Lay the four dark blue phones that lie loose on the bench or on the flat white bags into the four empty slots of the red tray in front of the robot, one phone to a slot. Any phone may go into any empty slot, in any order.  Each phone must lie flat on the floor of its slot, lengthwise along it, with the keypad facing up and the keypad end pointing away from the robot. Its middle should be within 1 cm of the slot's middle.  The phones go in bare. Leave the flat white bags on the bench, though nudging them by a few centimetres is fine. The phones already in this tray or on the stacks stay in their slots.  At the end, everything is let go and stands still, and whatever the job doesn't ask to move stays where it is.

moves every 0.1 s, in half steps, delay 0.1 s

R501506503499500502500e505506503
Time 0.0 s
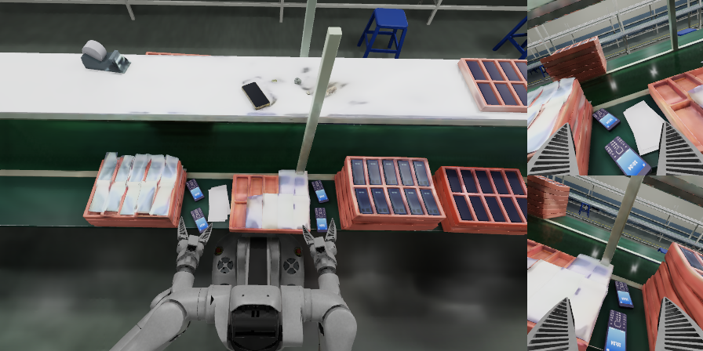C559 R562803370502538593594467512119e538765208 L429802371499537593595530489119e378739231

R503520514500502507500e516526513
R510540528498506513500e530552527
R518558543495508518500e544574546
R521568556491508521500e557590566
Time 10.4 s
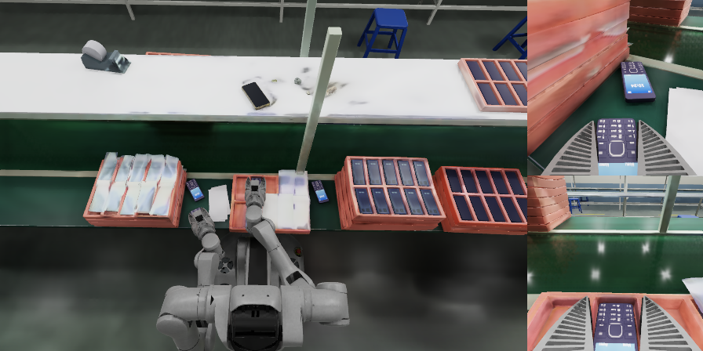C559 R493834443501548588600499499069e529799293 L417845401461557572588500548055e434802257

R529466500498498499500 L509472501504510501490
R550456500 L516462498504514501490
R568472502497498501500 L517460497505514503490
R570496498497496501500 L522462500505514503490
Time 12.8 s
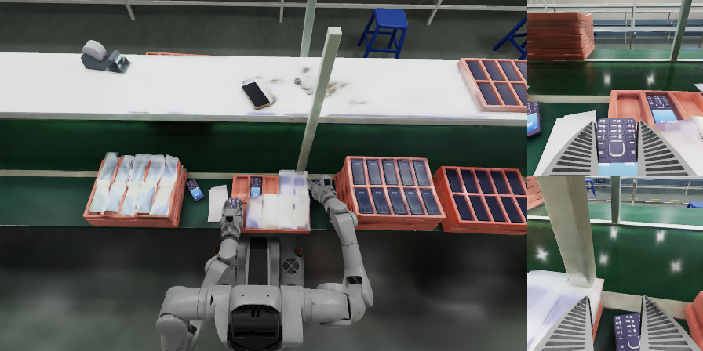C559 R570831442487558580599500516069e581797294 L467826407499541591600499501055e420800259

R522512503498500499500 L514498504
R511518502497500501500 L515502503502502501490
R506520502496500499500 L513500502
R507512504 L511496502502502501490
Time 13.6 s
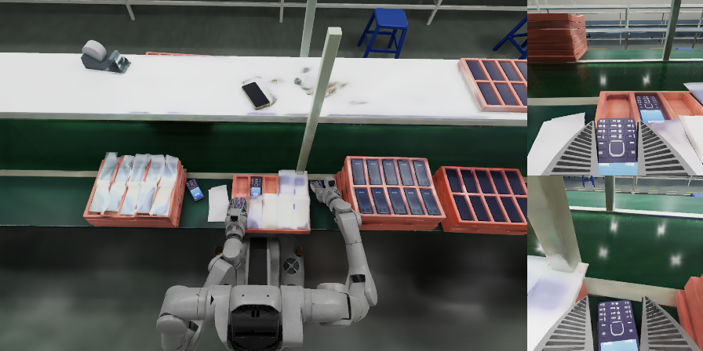C559 R575838442487561578599500516069e584795295 L472826408502540592600500498055e421801262

R501506503497500501500 L506498502
R499506504 L506498502
R498502503 L503496502
R496498502 L501496503
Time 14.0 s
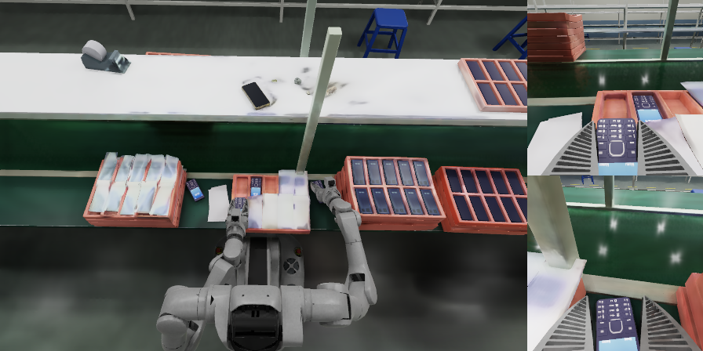C559 R576840442487563577599500516069e584795296 L474826408503540592600500497055e421801262

R498496503 L499496502
R498496503 L499496502
R498496503 L499496502
R498496503 L499496502
R499496502
hold
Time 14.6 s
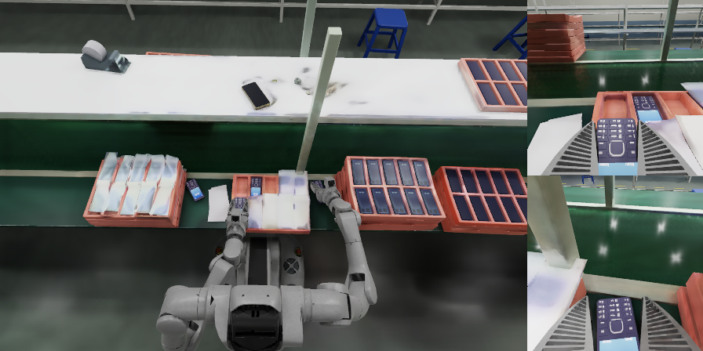C559 R576840442487563577599500516069e584795296 L473826408503540592600500497055e421801262

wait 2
R501504503 L499508497
R501508503 L501516496503500499490
R498514503498500499500 L500524493
R498518503 L499528490
R499518504497500501500 L499526490
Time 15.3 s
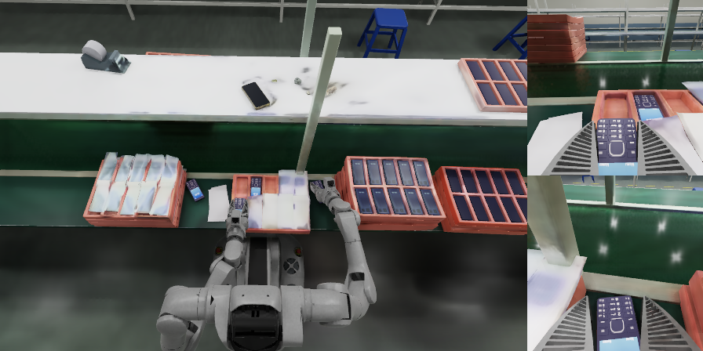C559 R575842442487563576599500516069e583795296 L473829408502538592600500497055e420800261

R499518504 L502526489
R498514506 L501524491
R499510504 L501522491
R499504502500500500474 L501512496498500499517
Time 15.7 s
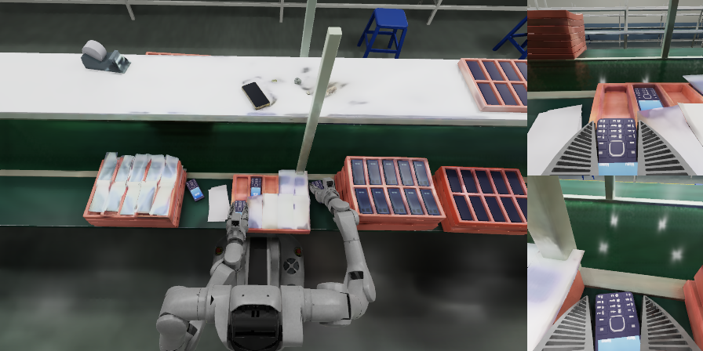C559 R575846443487564575599501516069e583795297 L473833406502538592600500497055e419800259

R499500502498500499474 L502506497498500499517
R499500502500500500488 L501504498500502500513
R502500501500500500489 L501504498
R503502499500500500489 L501504498
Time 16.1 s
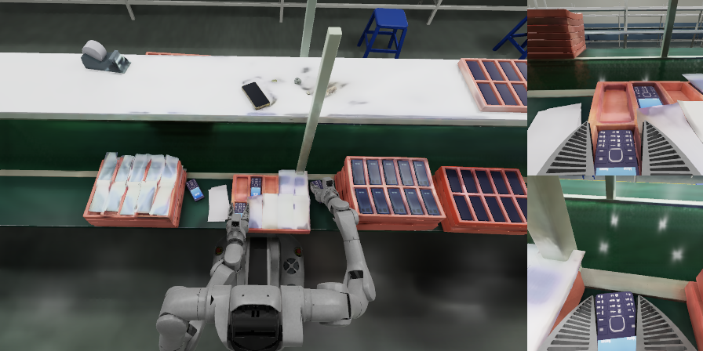C559 R575846443487564575599501517055e583795298 L473834406503538593600500497070e419800259

hold
hold
R498488499 L494492501498500499496
R498474499 L491480503
R496450499503504499490 L470476514497494501500
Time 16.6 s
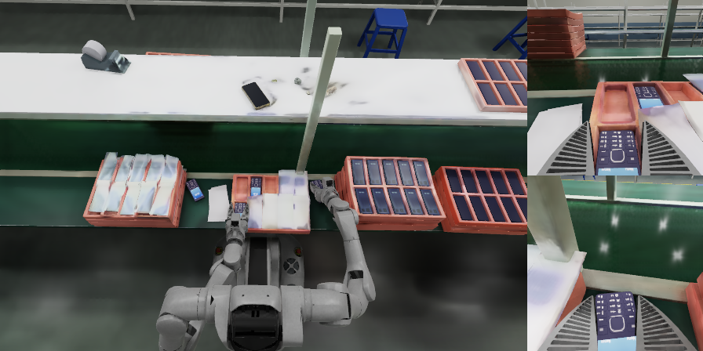C559 R574845443486564575599501517055e583795298 L472833406503538592600500497068e419800259

R494432501504506501490 L451478523496488499500
R490446501 L462480521497490498500
R478456500503504499490 L461488523497488498500
R465448503506508499490 L444498528494482498500
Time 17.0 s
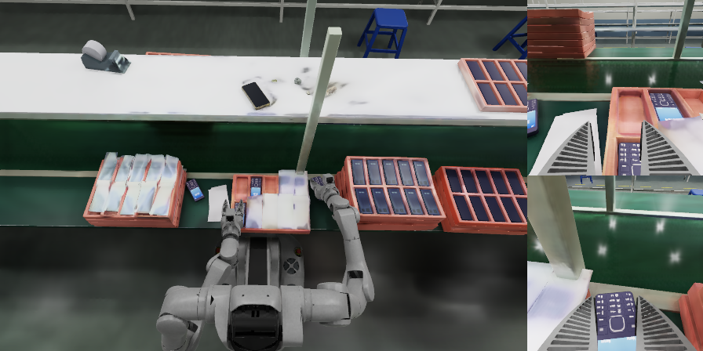C559 R573835443489563577599500514055e581795299 L464829410497541591600500504066e421801261

R453444503506508502490 L438498533494482498500
R443460503507508504490 L440498533495482497500
R431474503508508503490e454514497 L440500533493482496500
R422486499506508502490e455514492 L440500533493482496500
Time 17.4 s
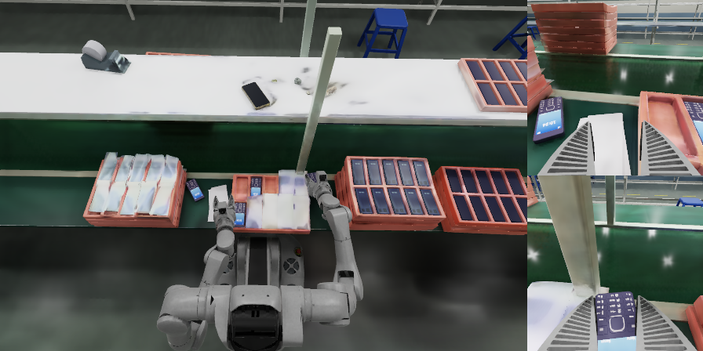C559 R564826443494559580600500508055e572798300 L451830415485545588599499517066e426803266

R452490500504504501490 L464496522497490498500
R451494499505504503490 L467498521497490498500
R438494500506508502490 L449502527494484498500
R422496499506508502490 L443498532494482498500
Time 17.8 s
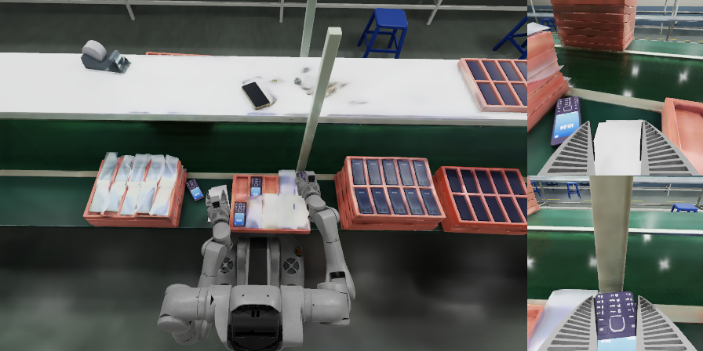C559 R552824444497556583600500503055e565800299 L440830420477548584596499527066e430804272

R450494500503504502490 L468496524497490498500
R451496499505504503490 L466498523497490498500
R441494499506508502490 L449502527494486498500
R423496497506508502490 L443498532495482497500
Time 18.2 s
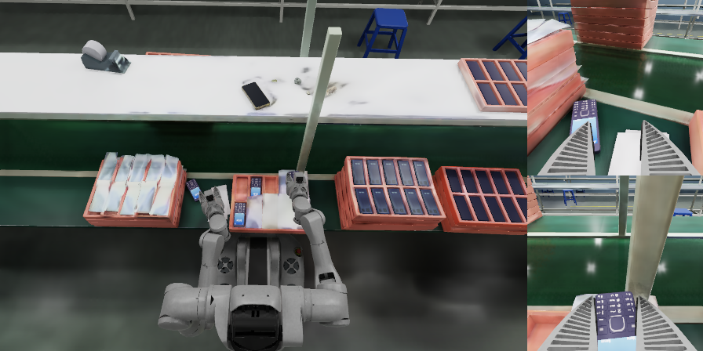C559 R540823444501553585600500499055e555802297 L430831425469552580593500537066e433804279

R452496500503506502490e474500495 L468494524497490498500
R452500500503506502490e474500495 L470502524495492497500
R447498501506508499490 L458512525493488496500
R437496502506506502490 L459510526495488497500
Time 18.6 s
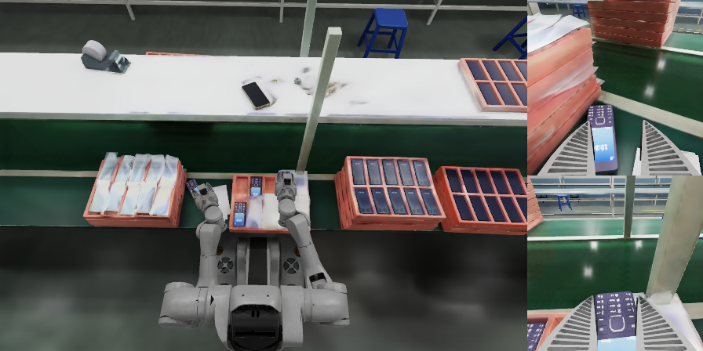C559 R528823443505550586600500494055e547802295 L420832429462555574589500545066e436804287

R459496504503506502490 L475506520497494498500
R467500503 L480510516497496498500
R469500504503502502490 L482516512495498497500
R472500503504502501490e464496489 L488514511
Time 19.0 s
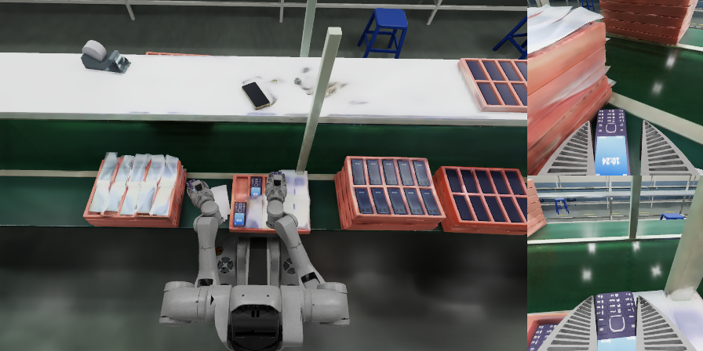C559 R519823443507549587600502492055e540801294 L413834433459558570587501550066e436803293

R480502501e463494488 L491510511497500498500
R474510495501502503490 L490510508
R482508498 L493506507498498499500
R485508497 L496506507
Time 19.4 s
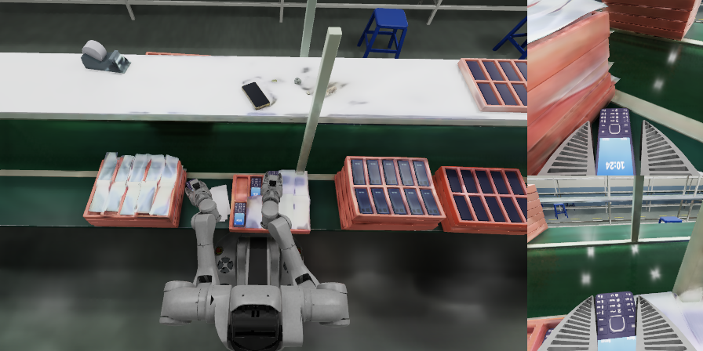C559 R515823444508546588599502490055e535801293 L411837434459560569586501550066e436802295

R491506499 L497504505499500497500
R491504499 L495504504
R491504499e480496494 L497504505498500499500
R491502499e478496493 L497506505
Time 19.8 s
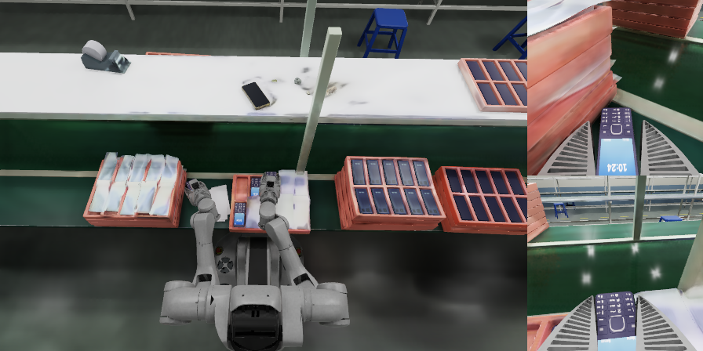C559 R513824444508546588599502490055e534800292 L410839434460561568586501551066e435802296

R492508497 L499502504
R501506498
R504504498
R504504498
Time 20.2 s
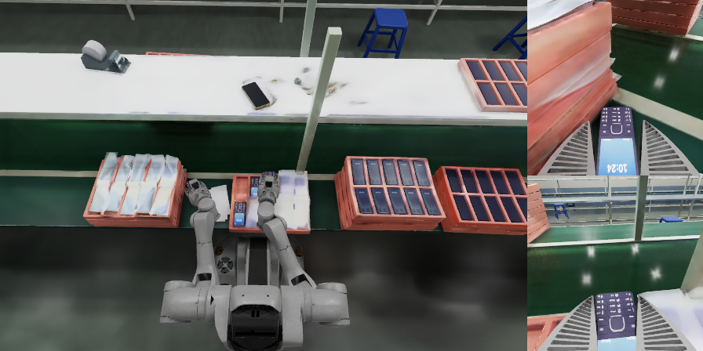C559 R511824444508546588599502490055e531800292 L410839435460562567586501551066e435802297

R504504498
R504502501
hold
hold
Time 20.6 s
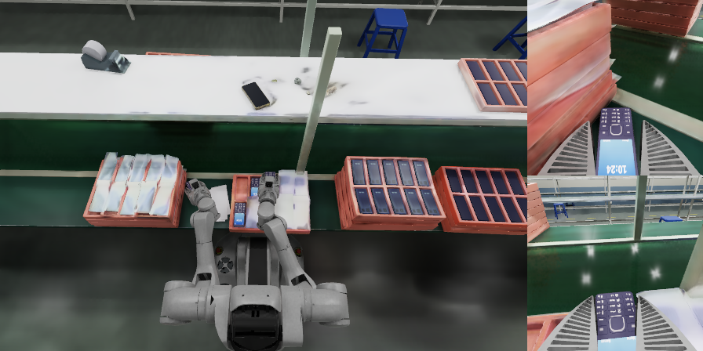C559 R512825444508546588599502490055e531800291 L410839435460562568586501551066e435802297

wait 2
R501510498500502500490 L500504500
R499520497 L499510502498500499500
R497526493 L498516503
R495528492 L498518503498500499500
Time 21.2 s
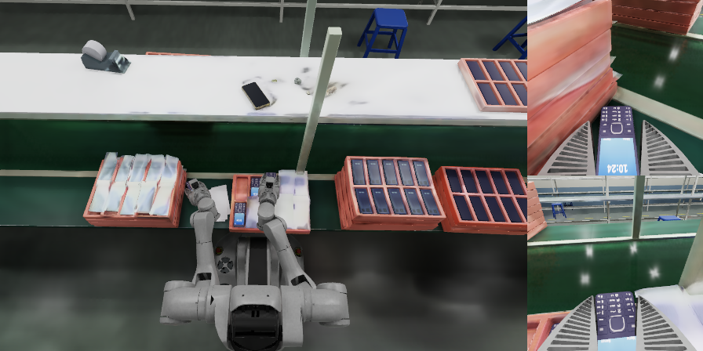C559 R513827444509546588599502488055e531800291 L409841435460562567586501551066e435802297

R495528490 L498518503
R495528490 L498518506498500499500
R494526491 L499514504
R495522492 L498508503
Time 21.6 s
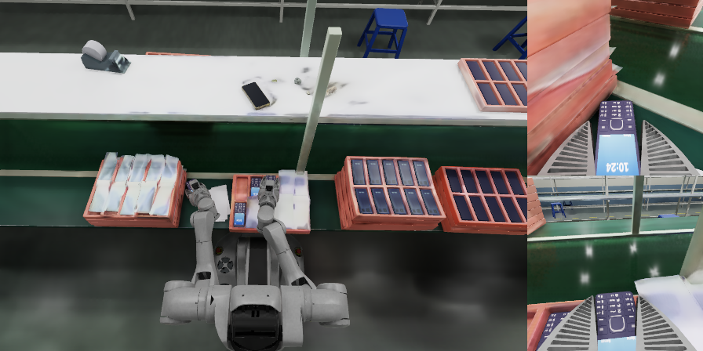C559 R513832442510546588599502488055e532801289 L409845436460564566586501551066e434802298

R496512495501500498517 L499504502501500498478
R495506497501500498517 L499500502500500500478
R495504497500500500512 L499498502500500500490
R497502498 L500500500500500500490
